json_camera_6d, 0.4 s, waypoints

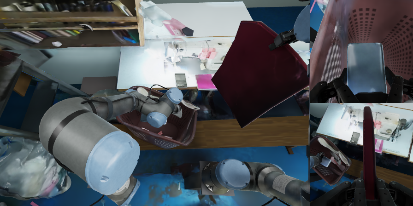R 425 -201 569, -17 15 97, 94 -26 21, 16. L -23 84 979, -37 39 84, 14 -88 46, 76. Camera 978, 0 -49 -87
{"right": {"position": [0.425, -0.201, 0.569], "rotation": [-0.288, -0.953, 0.096, 0.942, -0.264, 0.208], "gripper": 0.016}, "left": {"position": [-0.023, 0.084, 0.979], "rotation": [-0.917, -0.289, -0.274, 0.138, -0.876, 0.462], "gripper": 0.076}}

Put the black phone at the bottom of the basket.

{"right": {"position": [0.425, -0.201, 0.569], "rotation": [-0.286, -0.953, 0.097, 0.942, -0.262, 0.209], "gripper": 0.000}, "left": {"position": [-0.006, 0.146, 1.099], "rotation": [-0.915, -0.052, -0.399, -0.115, -0.917, 0.382], "gripper": 0.036}}
